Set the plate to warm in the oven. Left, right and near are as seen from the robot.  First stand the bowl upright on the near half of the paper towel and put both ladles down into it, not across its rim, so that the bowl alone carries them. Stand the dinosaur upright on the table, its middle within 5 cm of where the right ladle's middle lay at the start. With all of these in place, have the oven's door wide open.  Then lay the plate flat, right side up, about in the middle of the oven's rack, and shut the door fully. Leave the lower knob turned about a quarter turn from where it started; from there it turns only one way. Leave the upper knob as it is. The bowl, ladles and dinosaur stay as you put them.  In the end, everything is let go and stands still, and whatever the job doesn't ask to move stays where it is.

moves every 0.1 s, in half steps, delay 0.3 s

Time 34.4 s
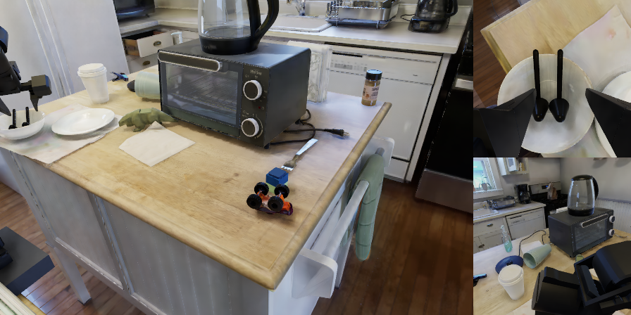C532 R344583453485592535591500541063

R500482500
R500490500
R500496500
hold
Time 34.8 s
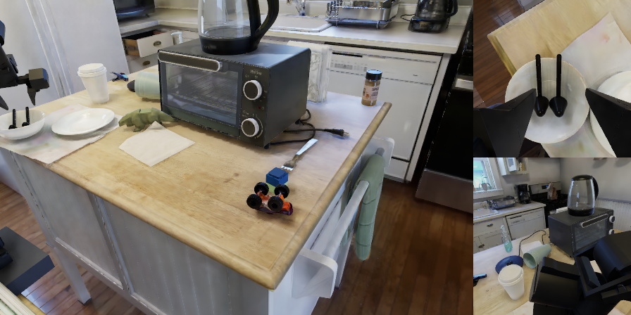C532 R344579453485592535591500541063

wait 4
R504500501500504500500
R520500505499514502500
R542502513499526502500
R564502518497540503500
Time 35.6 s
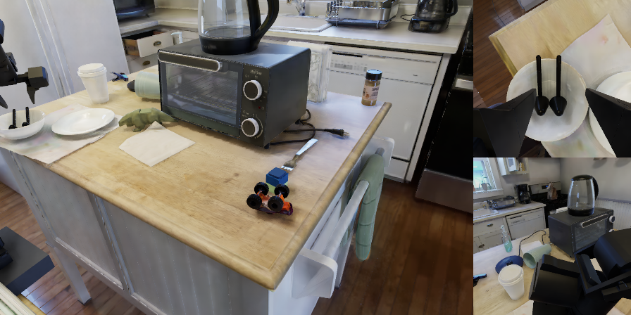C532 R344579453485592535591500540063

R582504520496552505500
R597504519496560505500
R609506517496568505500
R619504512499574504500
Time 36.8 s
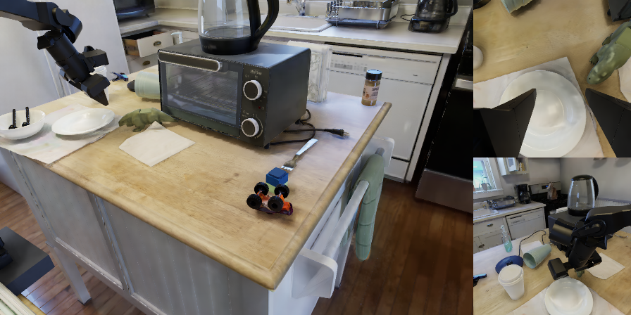C532 R402580458524592530566507425063

R569498478507544498500
R550498484505534498500
R529500491504520499500
R512500496502508501500
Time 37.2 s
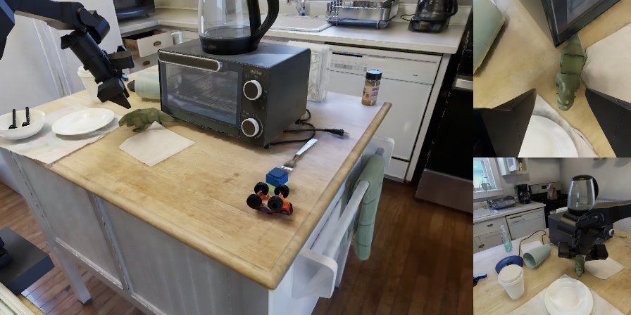C532 R421580453536591522529512405063

hold
hold
hold
hold
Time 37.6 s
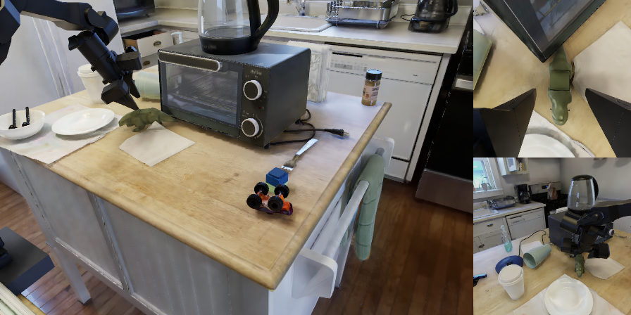C532 R426580452539590519517513402063

R502506501
R504512501500502500500
R506522500
R506526502500504500500
R509526503
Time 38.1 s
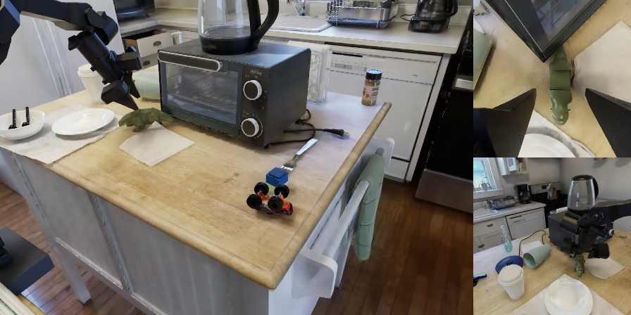C532 R426580452539590519517513402063

R511526504
R511526504
R511526504
R506516502
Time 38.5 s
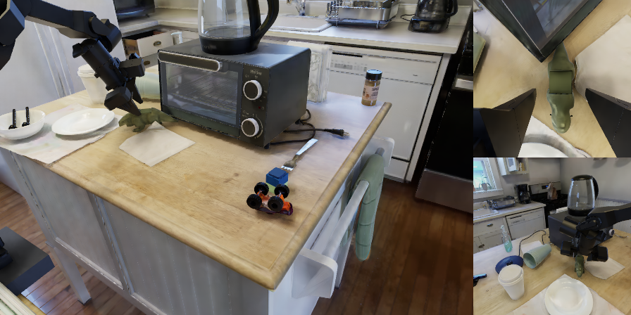C532 R428585452540590519515514402063

R506516502
R508518503
R506512502
R504510501
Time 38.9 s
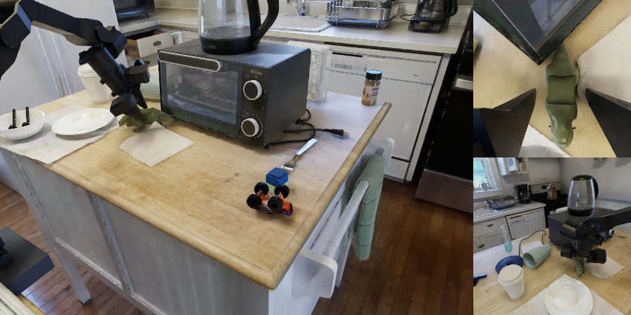C532 R430589453540590519515514402063

R503510503
R504508501500500500460
R502504501500500500460
R500502500500500500460
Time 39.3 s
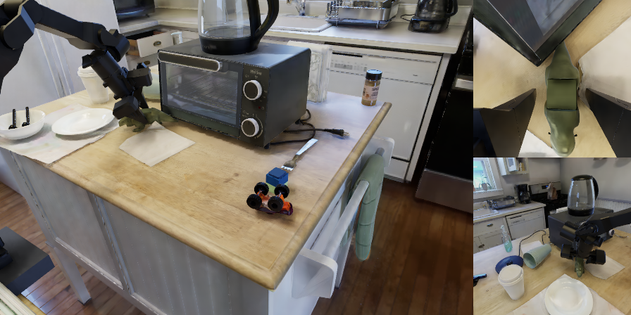C532 R431591453540590518515514402063

R501502498500500500464
R501502498500500500465
R500500500500500500465
R499496497
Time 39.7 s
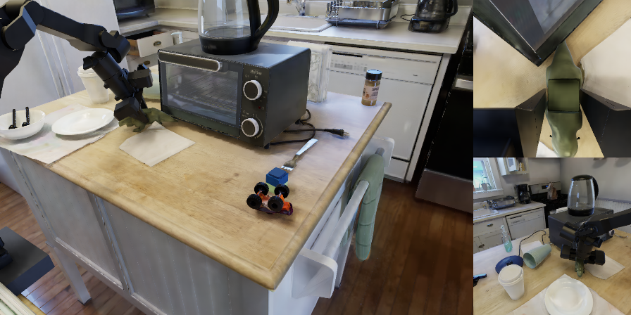C532 R431592454540590519515514402036

R499490497
R494486492
R490484486
R488480485
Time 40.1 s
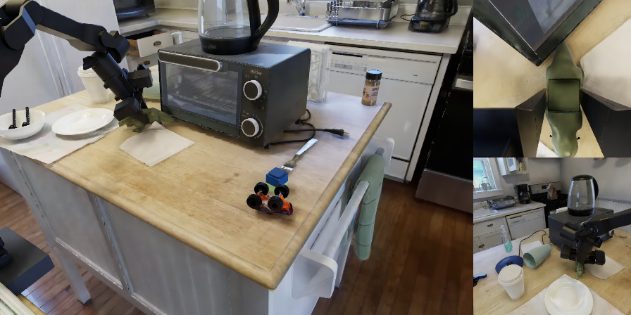C532 R431592453540590518515513402036

R488480485
R491480488
R494484492
R495492496
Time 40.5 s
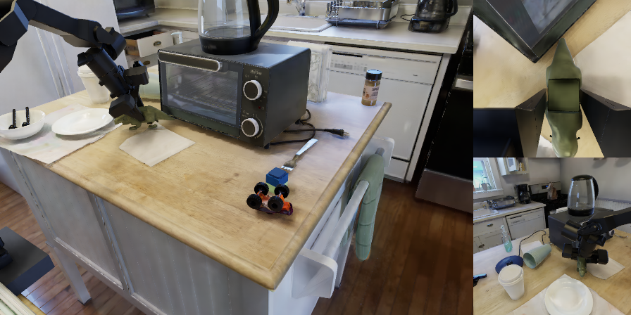C532 R429588451539590519516513402036

R498496499
hold
hold
hold
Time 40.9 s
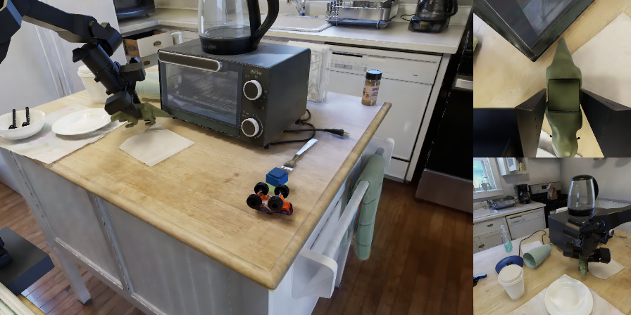C532 R428586450539590518516513402036

R512498491499502502490
R543494468499506502490
R583492434499510502490
R615490396499512502490
R627492362499514502490
R623496338500516500490
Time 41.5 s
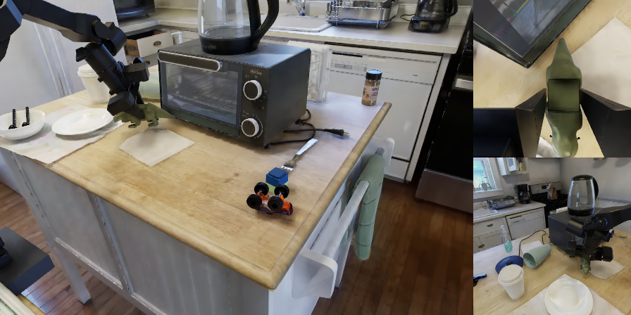C532 R433585445539590517512513402036

R607500317498518499490
R584504309499518497490
R558510312501516498490
R532514331501514498490
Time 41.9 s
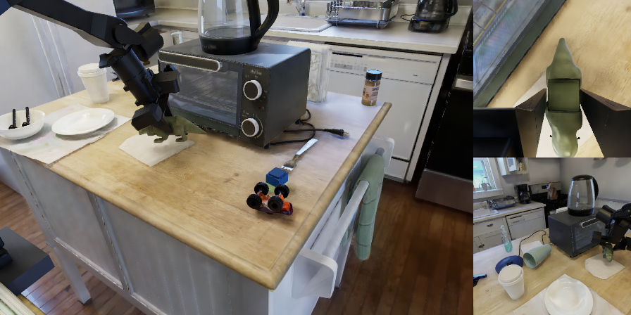C532 R458584417540591513501513401035

R513514360499512497490
R502514397499508497490
R499508438501504498490
R498504476
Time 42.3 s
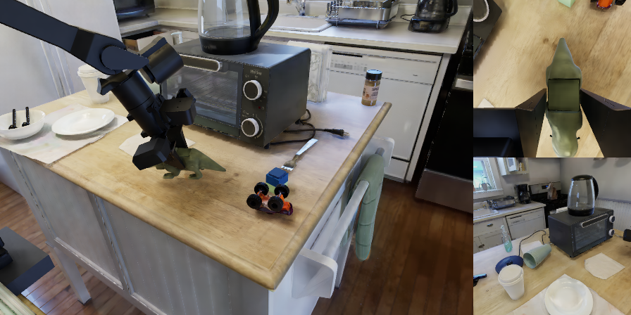C532 R468586381542591508490513401035

hold
hold
hold
hold
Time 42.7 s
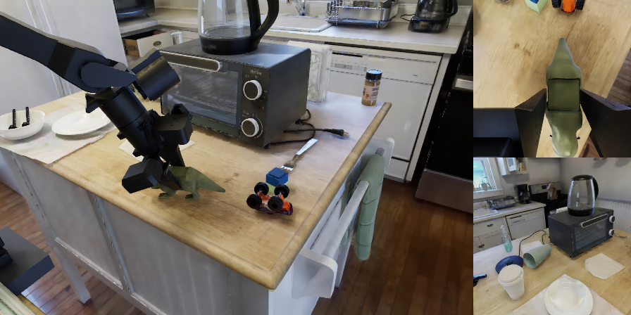C532 R468587370543590507488514402035

R500504500
R500510500
R500514500
R500518500
R500516500
R500512500
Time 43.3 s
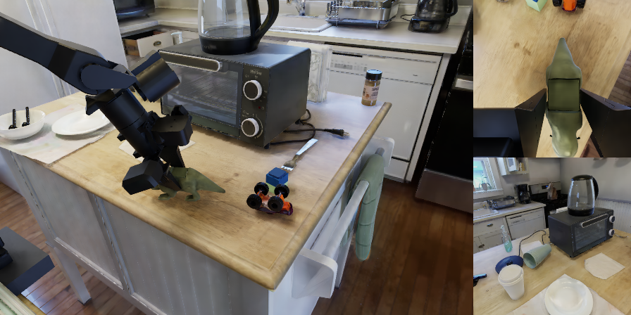C532 R468589370543590507488514402035

R500510500
R500510500
R500508500500500500525
R500504500500500500525
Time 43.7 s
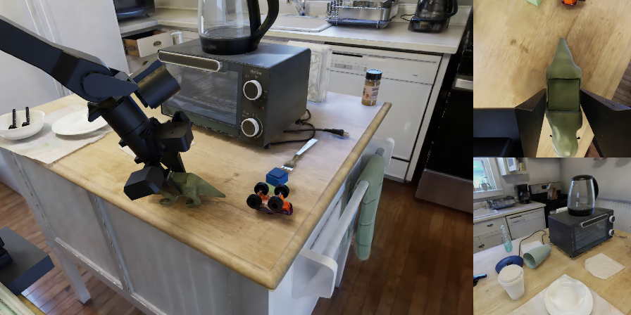C532 R468591370543590507488514402035

R500502500500500500524
hold
hold
hold
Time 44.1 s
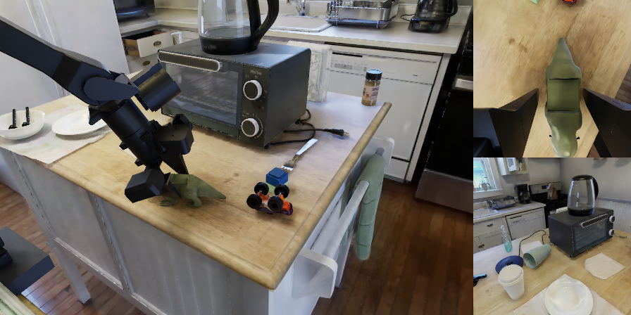C532 R468592370543590507488514402062

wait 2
R497494501
R494488500
R492482499
R492478499
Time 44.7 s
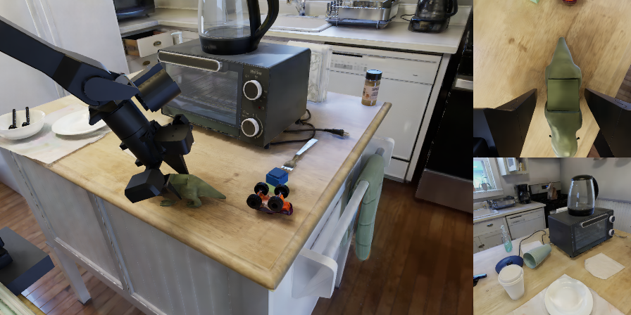C532 R468592370543590507488514402060

R490476499
R490474499
R492474499500500500488
R494476498500500500488
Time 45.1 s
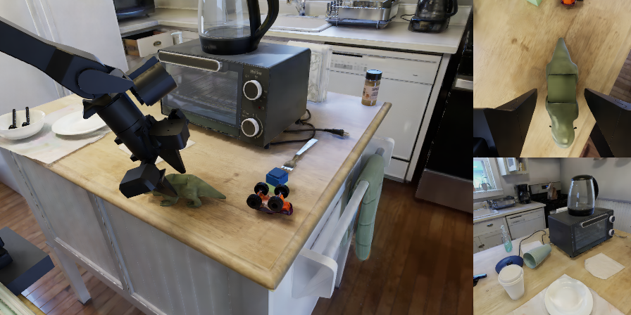C532 R466589370543590507488514402060

R498478499
R500482500
R499490502
R500496500
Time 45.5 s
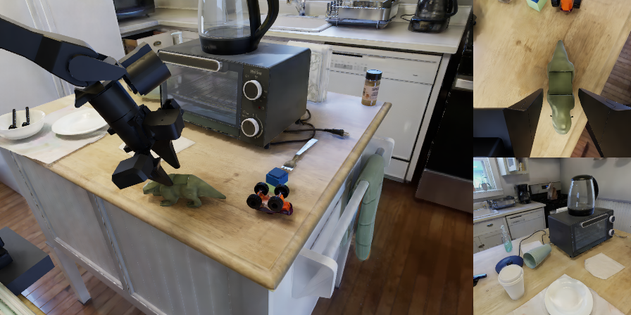C532 R465584370543590507488514402048

hold
hold
hold
hold
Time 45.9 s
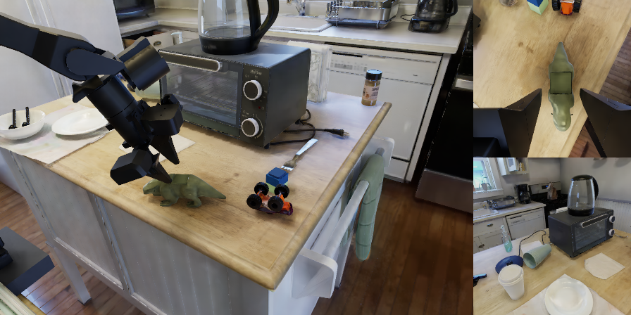C532 R465582370543590507488514402048

R502496507502502501500
R510482527507504498500
R520464552516508497500
R528448576524510498500
R529436597530514500500
R523428614533514503500
R518420623538516505500
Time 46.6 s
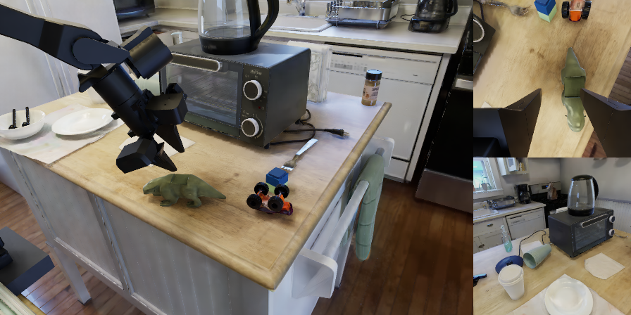C532 R469576379545588513483523404048

R509416630540516508500
R498416631539516510500
R488422625538512511500
R479428614538510513500
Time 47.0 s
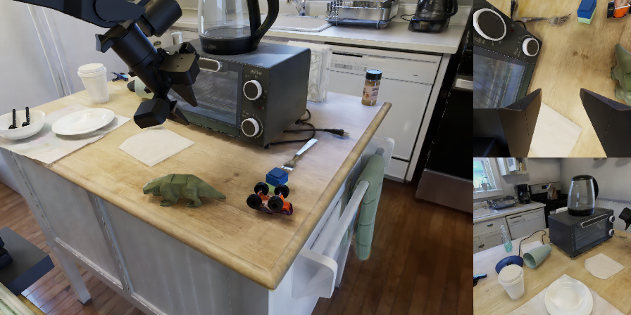C532 R472563400545585528474542413048

R476436600533510514500
R473446582525508513500
R476460562519506511500
R485478535510502508500
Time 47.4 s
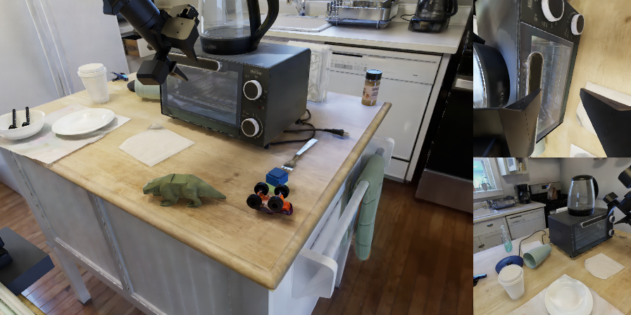C532 R469546427541578546461561431048

R495492513
hold
hold
hold
